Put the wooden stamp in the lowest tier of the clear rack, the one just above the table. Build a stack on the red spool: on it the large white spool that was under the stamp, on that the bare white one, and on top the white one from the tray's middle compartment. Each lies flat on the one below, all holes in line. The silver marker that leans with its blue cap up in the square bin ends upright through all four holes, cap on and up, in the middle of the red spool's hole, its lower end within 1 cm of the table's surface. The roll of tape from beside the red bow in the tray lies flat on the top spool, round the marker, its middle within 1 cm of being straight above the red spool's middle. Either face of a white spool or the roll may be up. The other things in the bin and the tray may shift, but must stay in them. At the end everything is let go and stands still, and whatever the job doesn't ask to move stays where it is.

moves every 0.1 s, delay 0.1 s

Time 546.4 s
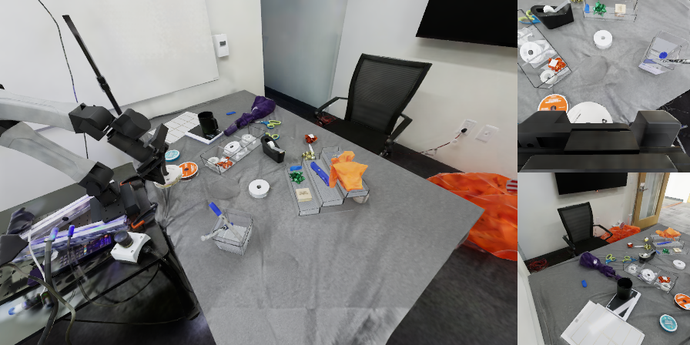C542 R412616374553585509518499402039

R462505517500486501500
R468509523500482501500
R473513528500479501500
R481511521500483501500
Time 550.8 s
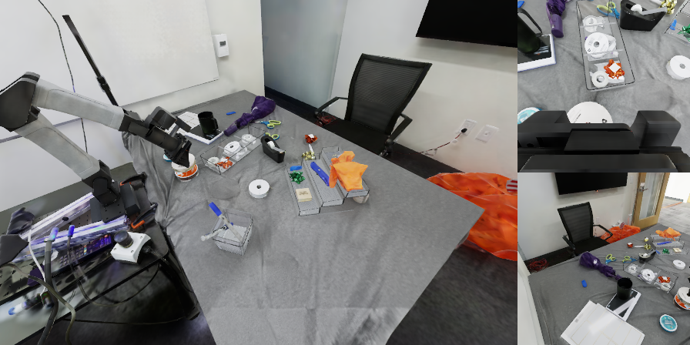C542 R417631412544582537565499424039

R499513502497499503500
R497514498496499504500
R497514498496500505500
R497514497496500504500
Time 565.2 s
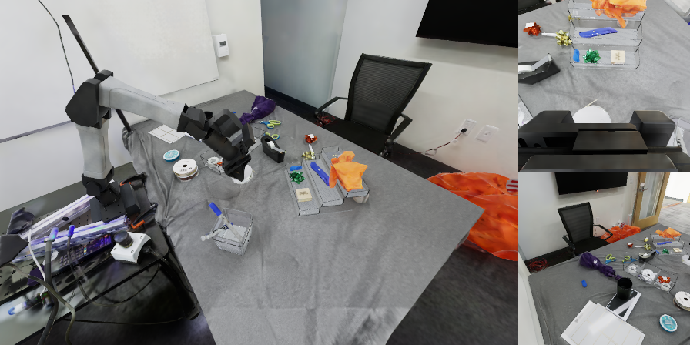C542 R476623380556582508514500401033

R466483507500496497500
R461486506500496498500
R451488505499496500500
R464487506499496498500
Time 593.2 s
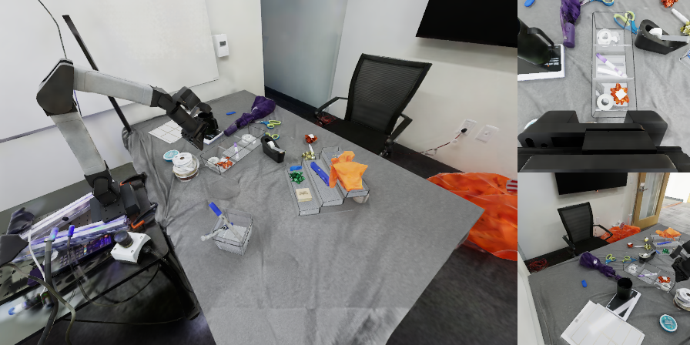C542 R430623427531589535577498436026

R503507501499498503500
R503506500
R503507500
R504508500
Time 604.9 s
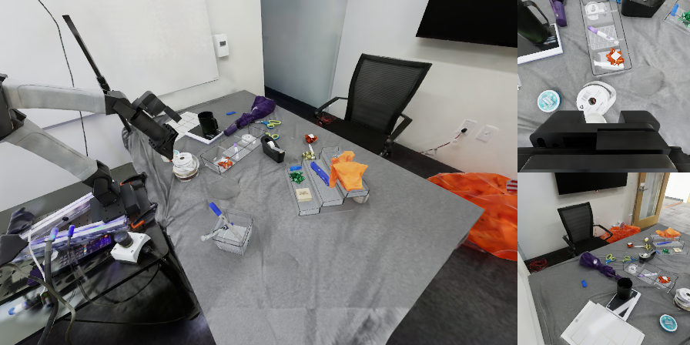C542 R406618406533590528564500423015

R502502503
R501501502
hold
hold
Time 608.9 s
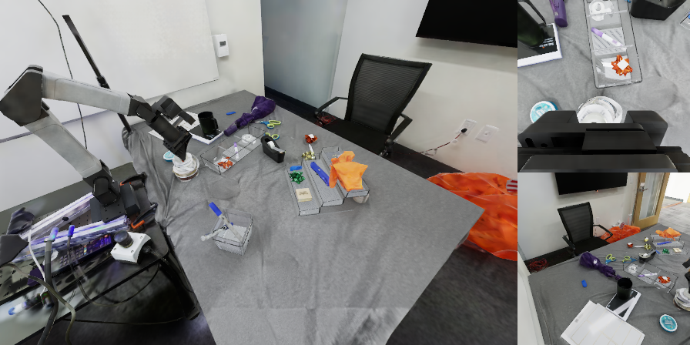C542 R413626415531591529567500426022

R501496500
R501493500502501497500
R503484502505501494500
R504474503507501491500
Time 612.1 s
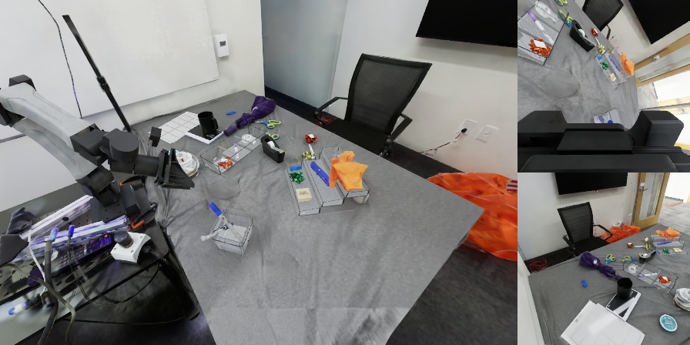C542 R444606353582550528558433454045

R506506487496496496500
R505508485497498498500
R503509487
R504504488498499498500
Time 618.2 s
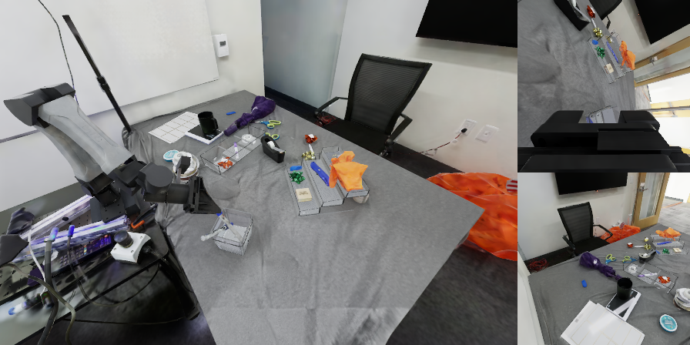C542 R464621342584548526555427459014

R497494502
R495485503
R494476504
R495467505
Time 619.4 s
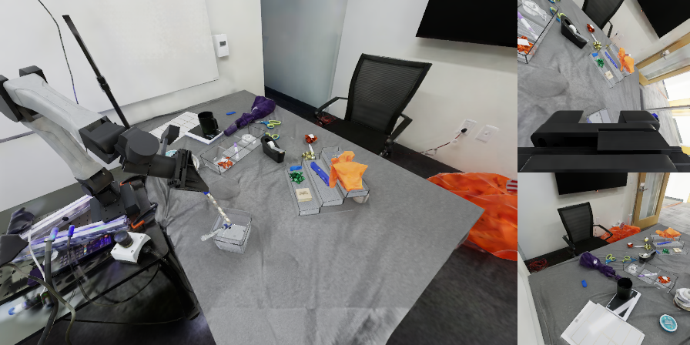C542 R458599346576557532564442450014

R487443515515507497500
R476461524515509497500
R473469527514510496500
R469480532514510497500
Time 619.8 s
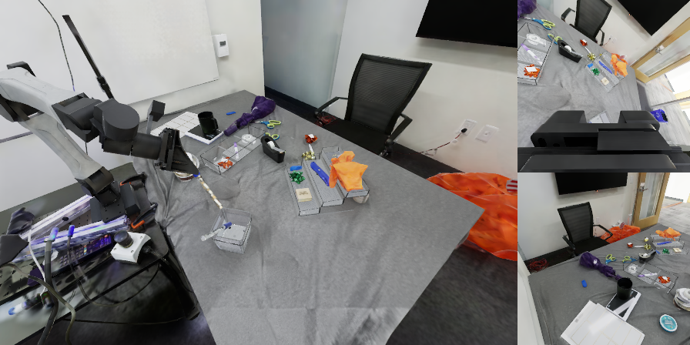C542 R453585350579552533559449438014

R477493521511508501500
R478497518511508502500
R474499520511509502500
R467497527512509502500
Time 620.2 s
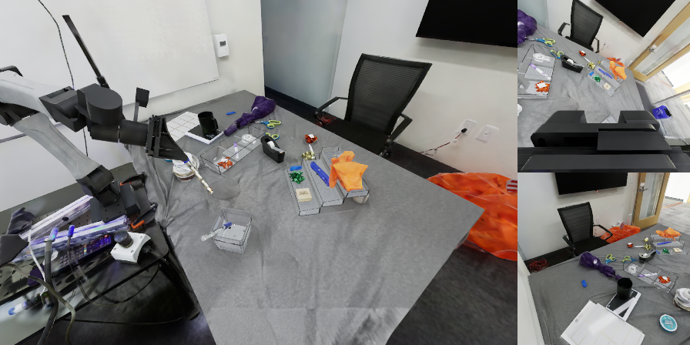C542 R445581358582548533554456429014

R476494519509508501500
R476495518509508502500
R473500520510508503500
R467501526512508504500
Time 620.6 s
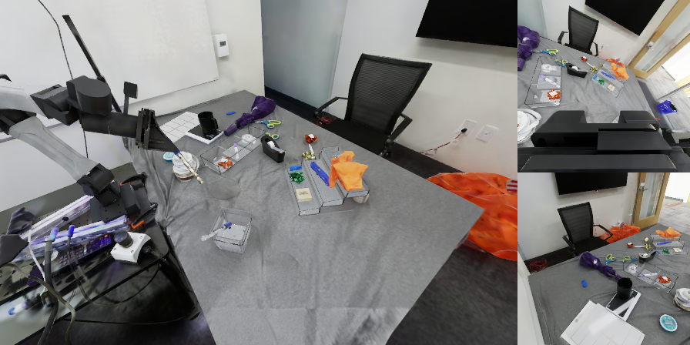C542 R437579366583546532551463422014

R477498517509507502500
R477498516509506503500
R474501519510506504500
R468501525511505505500
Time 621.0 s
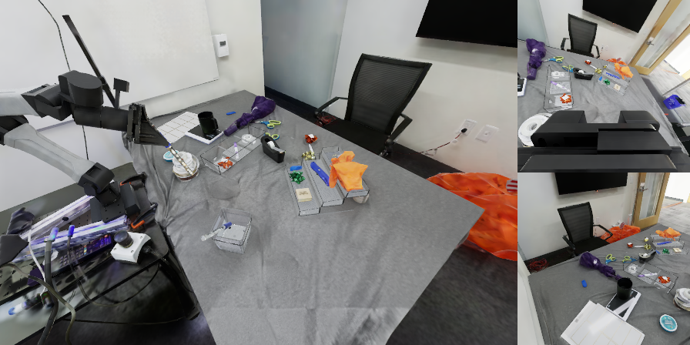C542 R428579374583545533548472417014

R478498517509505502500
R479500516509505503500
R475504519509504506500
R469504524510503507500
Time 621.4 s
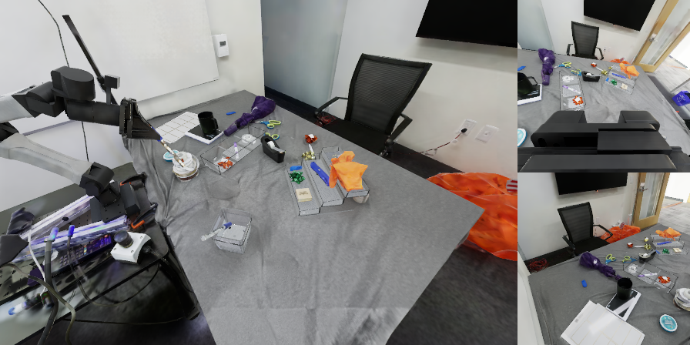C542 R419578382582545536548480415014

R479500515508504504500
R479501515508503504500
R476503517508501505500
R473504521508499506500
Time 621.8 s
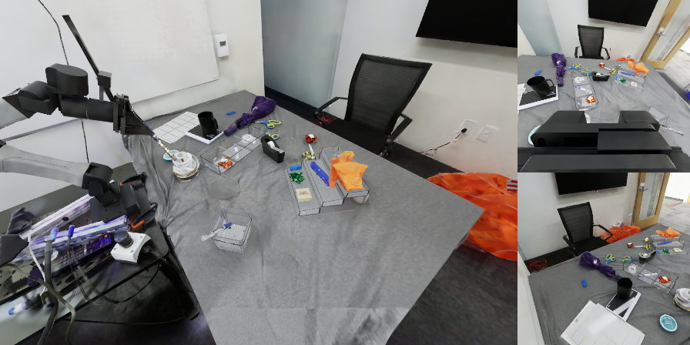C542 R410578390578546542552490415014

R482504514506501505500
R486504510505501503500
R488506508503500503500
R487507509502498503500
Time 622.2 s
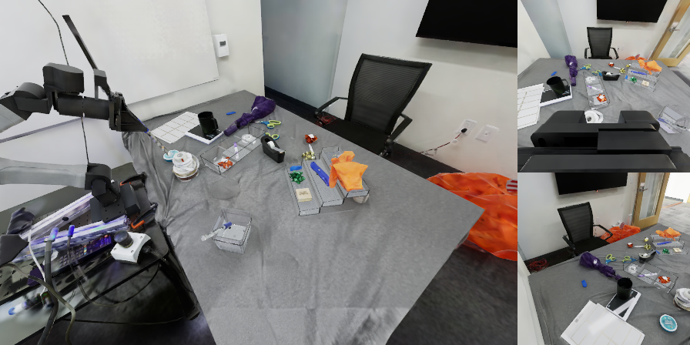C542 R402578397574546549557497418014

R489507507502498502500
R491506506502498501500
R492505504502499501500
R495504502
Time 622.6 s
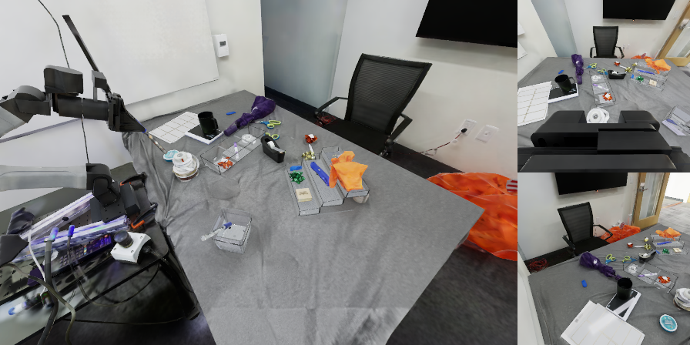C542 R398580400571546553560499420014

R496504502501499501500
R495505503500498501500
R494506505500496501500
R494506504500497501500
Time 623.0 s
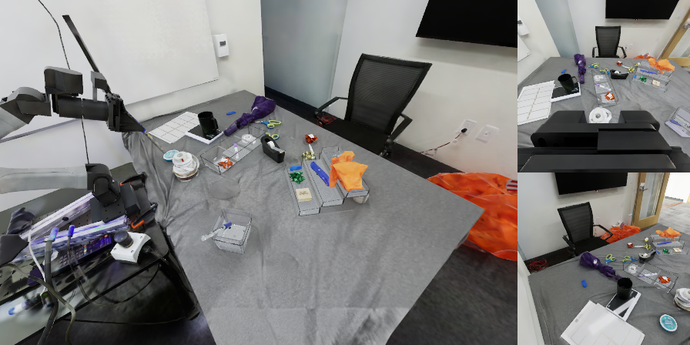C542 R397581401569547555562500422014

R496504502
R497502501
R499502499
R499502499
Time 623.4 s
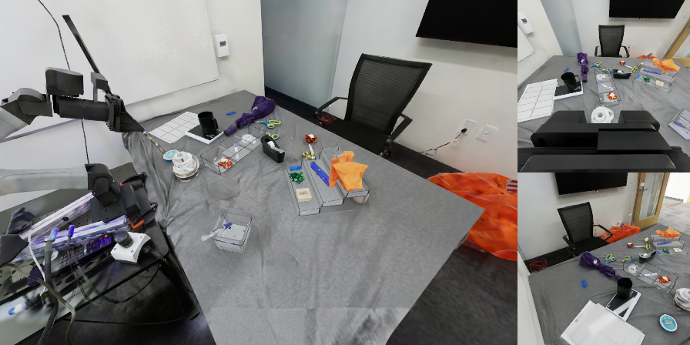C542 R396581402568547557564500423014

R499502499
R499502499
hold
hold
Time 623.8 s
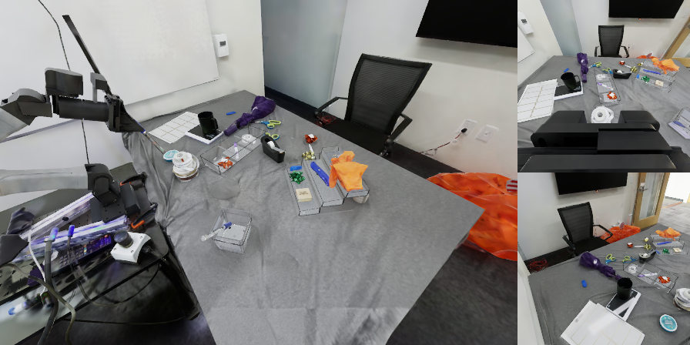C542 R396581402568547557564500423014

hold
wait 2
R502501503501499499500
R504503506502498497500
R509505513504497495500
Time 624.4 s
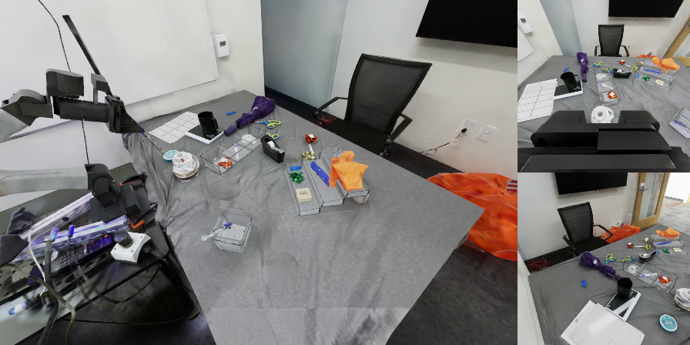C542 R396582402568547557564500423014

R512506519505496494500
R512509520503496496500
R510511517501497499500
R507509511
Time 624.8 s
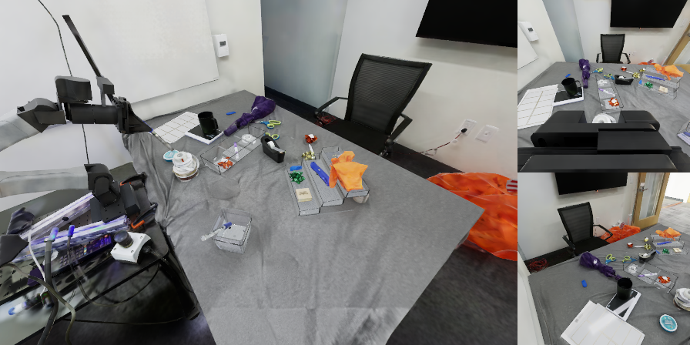C542 R400584407569539560566500425014

R506508509498498502500
R507506509
R507505509498498501500
R506506508498499502500
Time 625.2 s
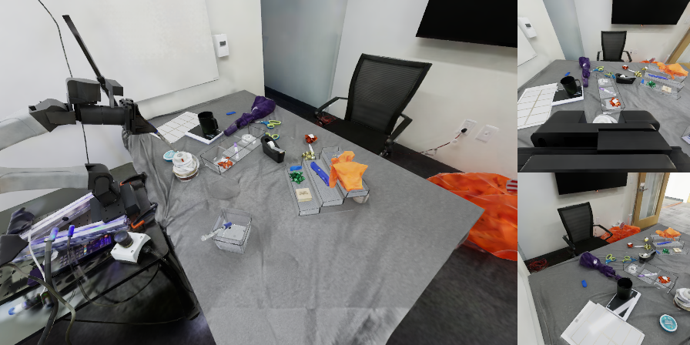C542 R402587410568542560566500425014

R506505507
R506504507499499501500
R504503506
R504503505499499501500
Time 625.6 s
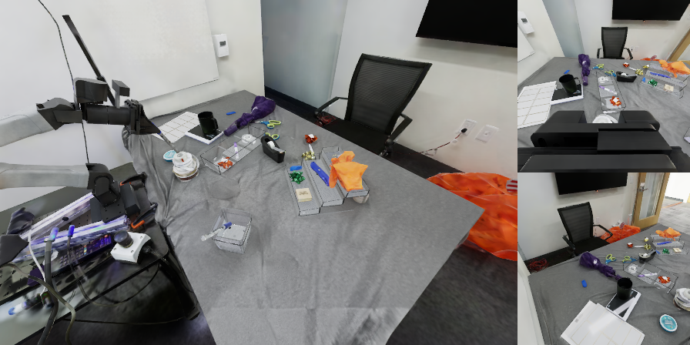C542 R404589411567544559566500425014

R504502505
R503501504
R502499504
R502499503
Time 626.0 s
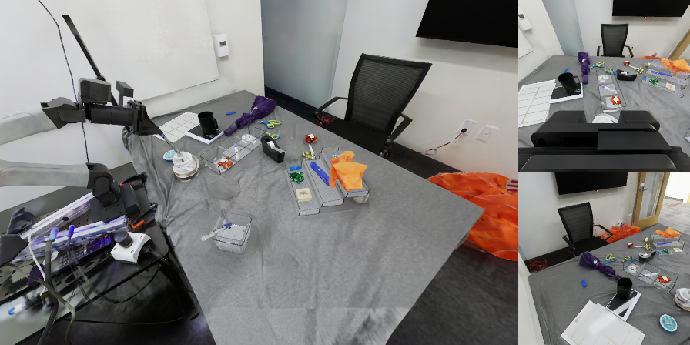C542 R404591412566546559566500425014

R502499503
R502499503
R502499503
R501500502
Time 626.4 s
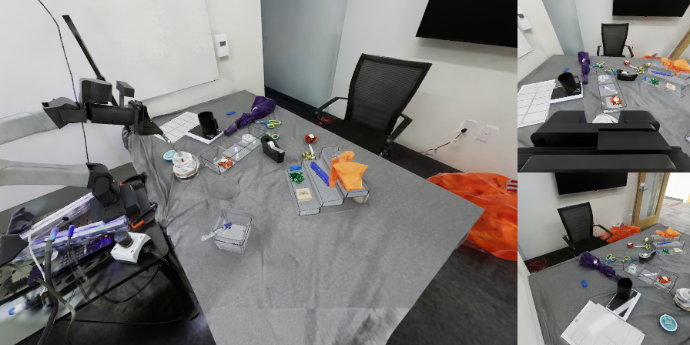C542 R405591413566546559566500425014

hold
hold
hold
hold
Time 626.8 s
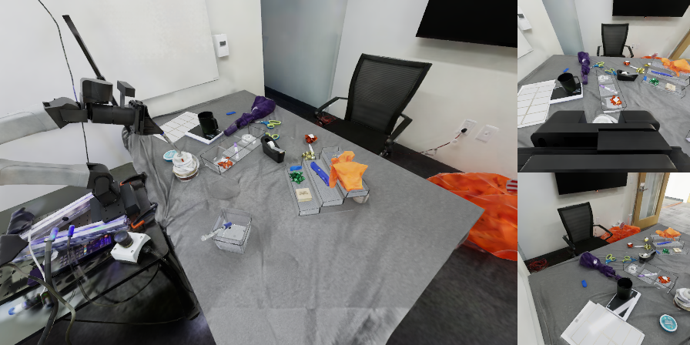C542 R405591413566546559566500425014

R500501500499500501490
R500503500
R501504500498500502490
R501505501498500502490
R501505501498500502490
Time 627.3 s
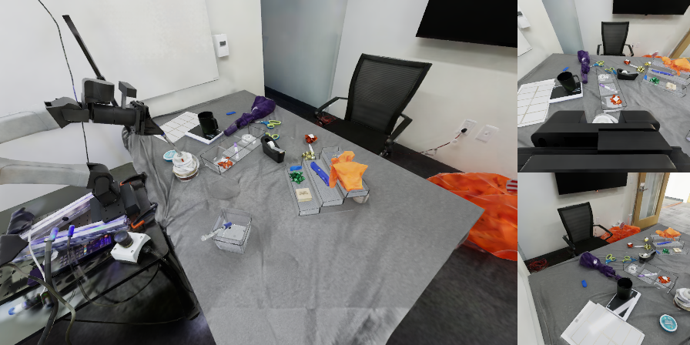C542 R405592413566548558566500425014

R501504501
R502504503498499502490
R503505504
R503504504
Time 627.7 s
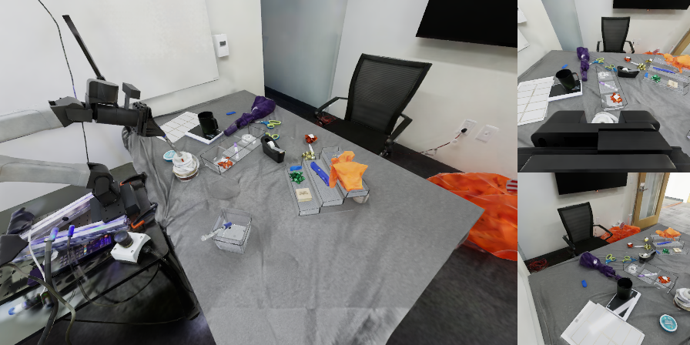C542 R406594413564551557566500425014

R502502504499499501490
R502504504
R502504503
R501502503499499501490
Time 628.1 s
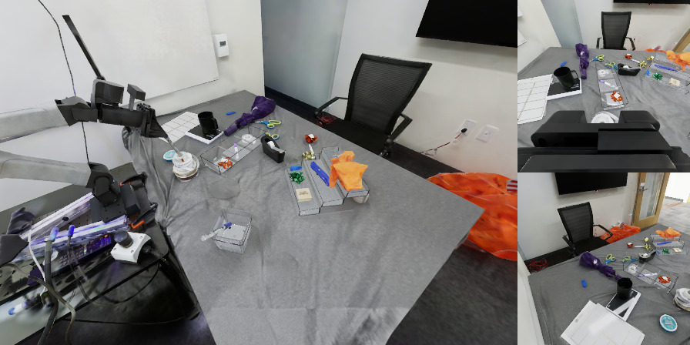C542 R407596415563553556566500425014

R500503503
R500502502
R499499502
R499498502
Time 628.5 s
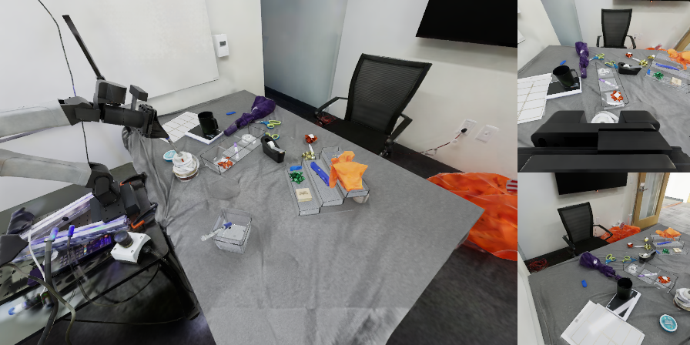C542 R407597415563554556566500425014

R500498501
R500498501
R500498501
R500498501
R500498501
R500498501
R500498501
R500498501
R500498501
R500498501
R501500500
R501501500499500501490
R501504501
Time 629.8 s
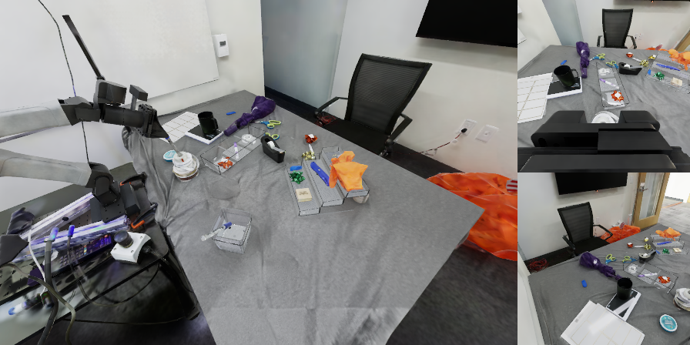C542 R407597415562554556567500426014

R501505501498500502490
R502504501
R503504502498500501490
R503504503499500501490
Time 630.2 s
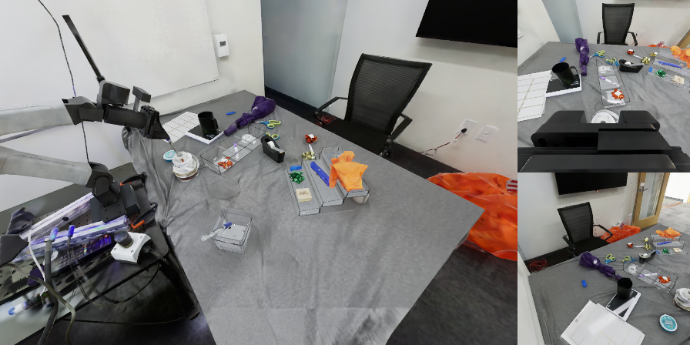C542 R407599416561557555567500426014

R504505503499500501490
R504503502
R503503502499500501490
R502503501
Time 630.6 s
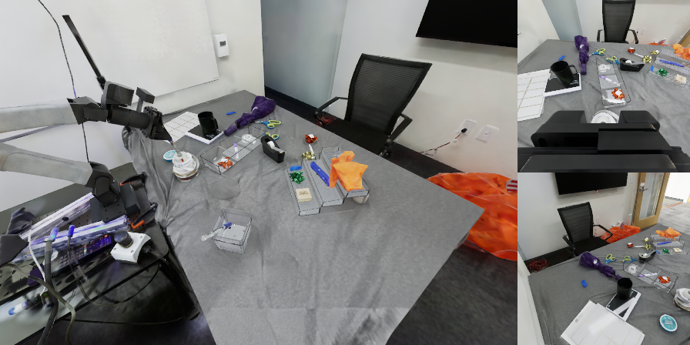C542 R408601417560559554567500426014

R502501501
R502499500
R501498500
R501498500
R501498500
R501498500
R501498500
R501498500
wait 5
R501500500500500500490
R501502501499500501490
R501504501
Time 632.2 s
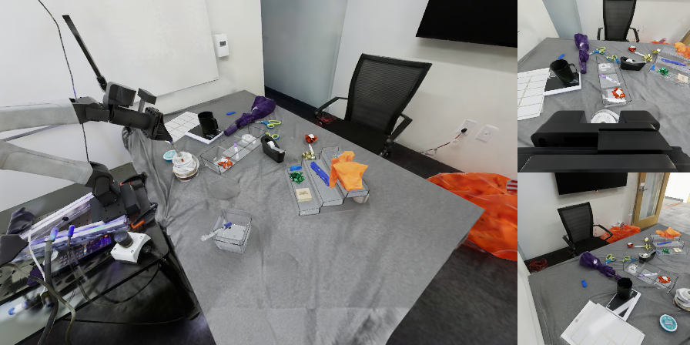C542 R408602417559560554567500426014

R501506501498500502490
R501507501498500502490
R501507501498500502490
R502507502498500502490
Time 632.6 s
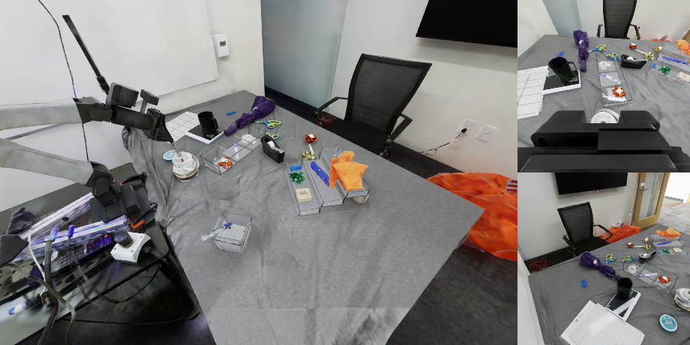C542 R409604417558562553567500426014

R503508502
R502506501
R501505501499500502490
R500506500
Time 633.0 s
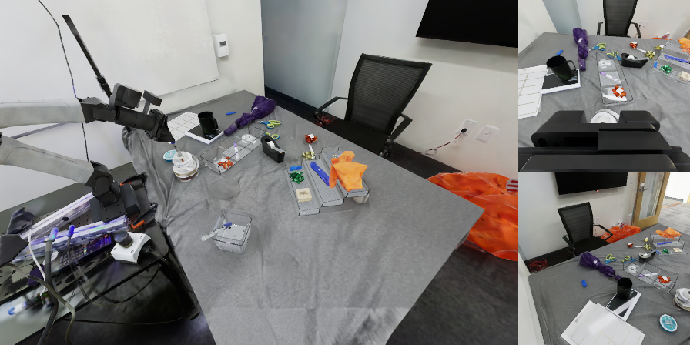C542 R409605418558563553568500426014

R500505500
R501502500
R501502500
hold
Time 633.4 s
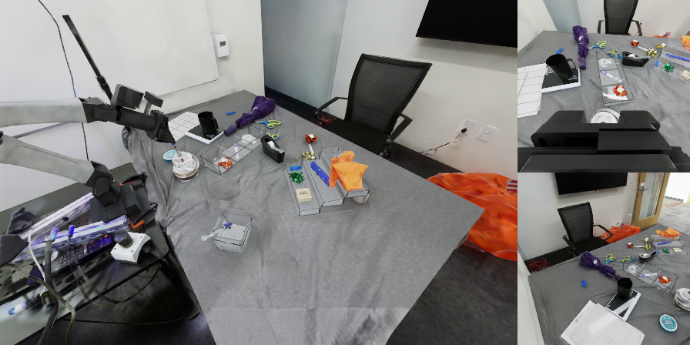C542 R409606418557564552568500427014

hold
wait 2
R500501499499501500490
R500502499499500501490
R500504499498501501490
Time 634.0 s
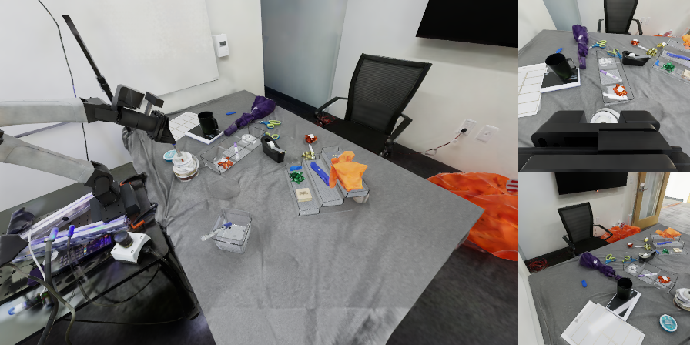C542 R410607418556564552568500427014

R500506500498501502490
R500506500
R500506500498500502490
R501506500
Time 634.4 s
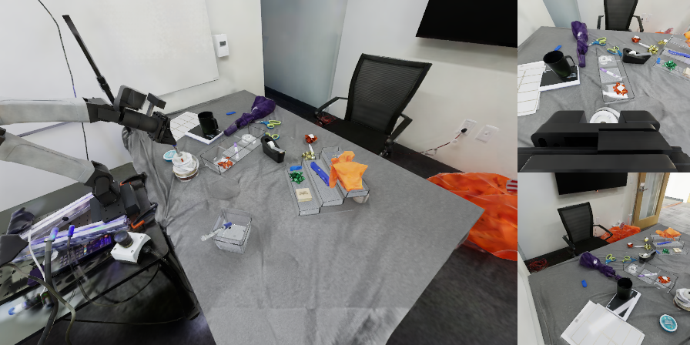C542 R410608418555566551568500426014

R502508501498500502490
R501510502498500502490
R501512502497500502490
R500513501497500503490
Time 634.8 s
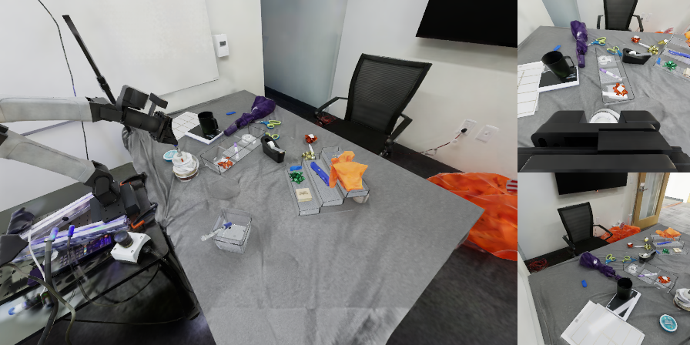C542 R411609419555566551568500426014

R499514500497500503490
R497514498497500503490
R495514497497500503490
R494514497497500504490
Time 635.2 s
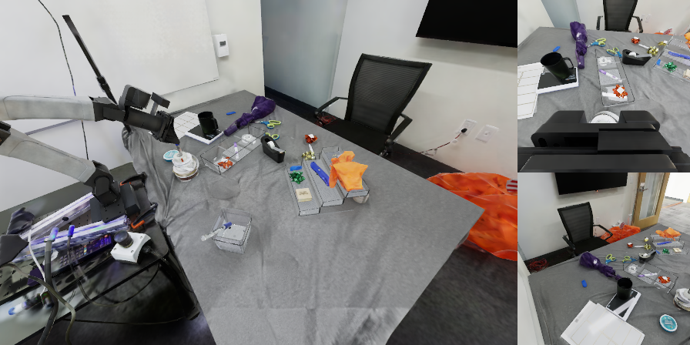C542 R412609420556566551567500426014

R494513497497500504490
R494513497497500503490
R495512497497500503490
R496508496
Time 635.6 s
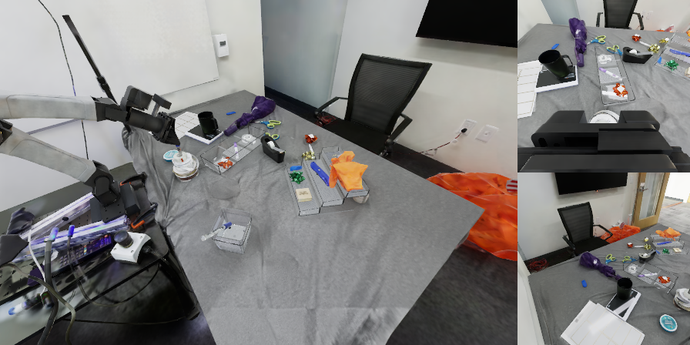C542 R412610420555568550567500426014

R497505497
R497504497
R498503498
R498501498
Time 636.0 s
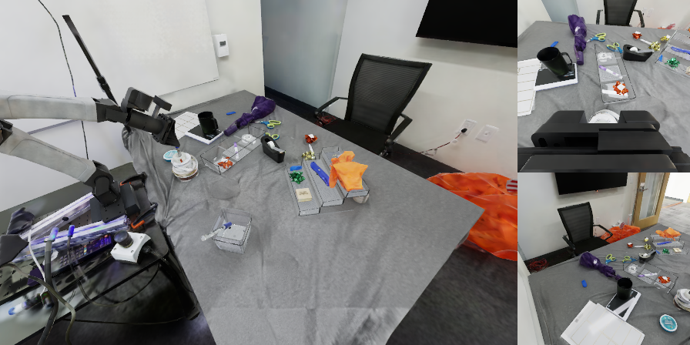C542 R412612420554569549567500426014

hold
hold
hold
hold
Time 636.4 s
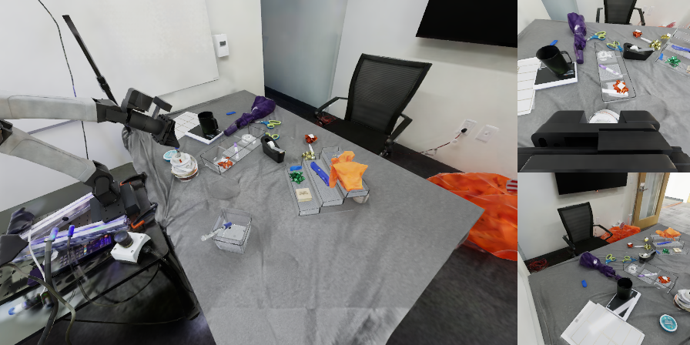C542 R411612419554569549567500426014

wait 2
R500500501
R500502501500500500490
R500504501499500501490
R501506501498500502490
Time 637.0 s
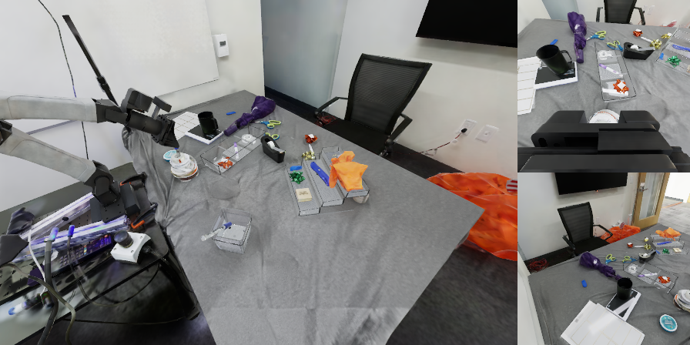C542 R411613419553569548567500426014

R501508501
R502509502498500502490
R503510503
R504511503498500502490
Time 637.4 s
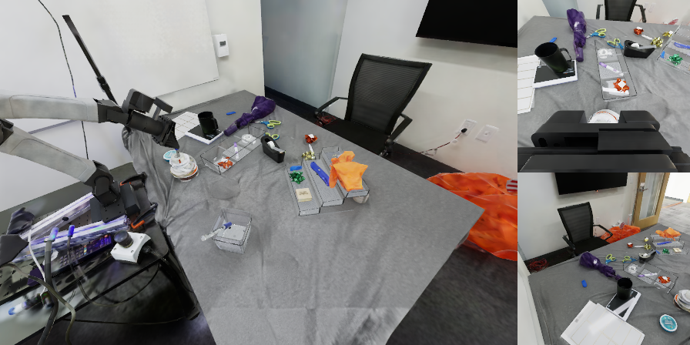C542 R411614419553570548567500426014

R503511503498500502490
R503513503497500503490
R503516503497500504490
R502516502497500504490
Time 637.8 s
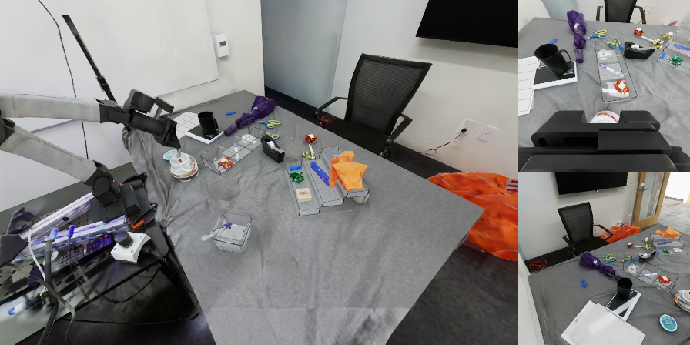C542 R412614420553570548567500426014

R500516500496500504490
R500517499496500505490
R499517498495500505490
R499516498495500505490
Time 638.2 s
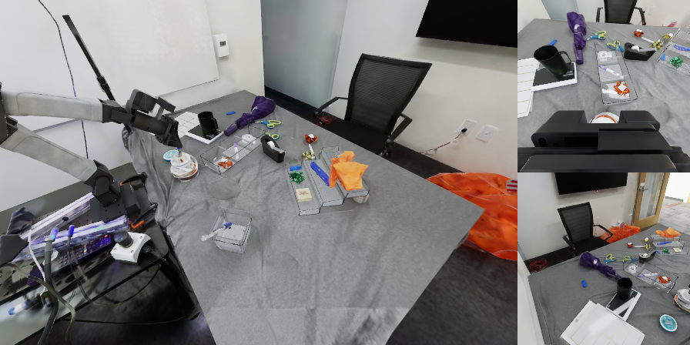C542 R413614421553569549567500426014

R498516497496500504490
R498516497496500504490
R497516496496500504490
R497516496496500504490
R497516496496500504490
R497516496496500504490
R498516496495500504490
R498516496495500504490
R497516496496500504490
R497516496496500504490
R497516497496500504490
R499506498498499502490
R500497499500499500490
R500494499
R500492499
R500490498502499498490
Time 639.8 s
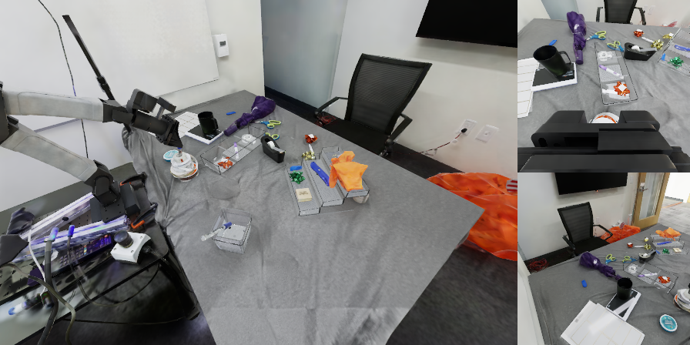C542 R413614421553570548567500426014

R501489499503499496490
R501488499505499494490
R501489498507500492490
R501489498508500491490
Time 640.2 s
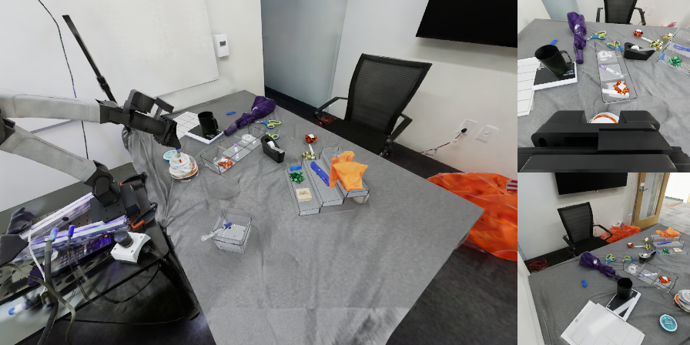C542 R412614420554568549567500426014

R501488498508500490490
R502488498508500490490
R503488497508500490490
R503489497508500490490
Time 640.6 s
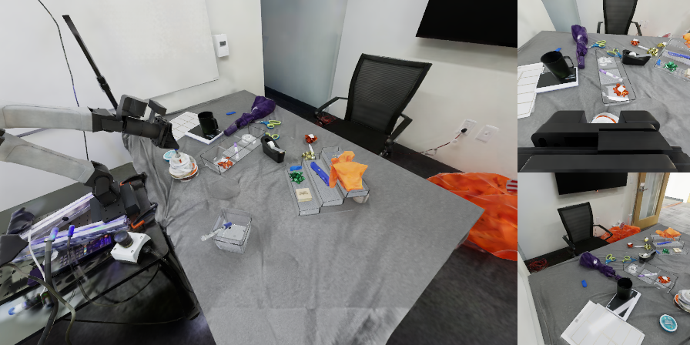C542 R411613419559560554567500426014

R503488498508500491490
R504489498507500492490
R504489499506500493490
R505489499505500494490
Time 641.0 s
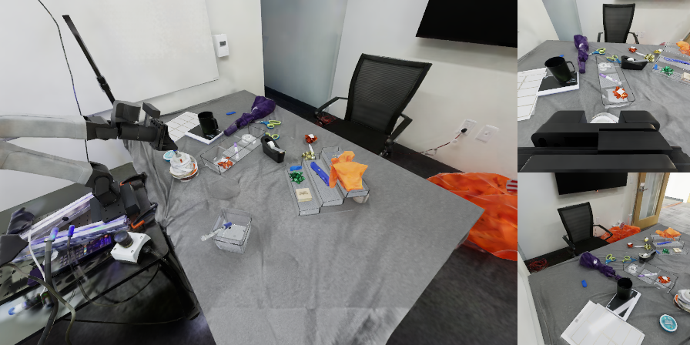C542 R410613418563553557567500426014

R505489500504500495490
R505489501503500495490
R506489501502500496490
R506489501502500496490
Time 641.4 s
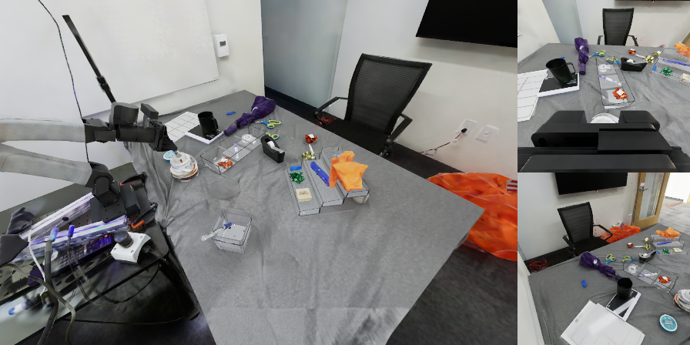C542 R409613417563551558567501426014

R506489501502500496490
R506490501502500496490
R504491501502500497490
R502494501
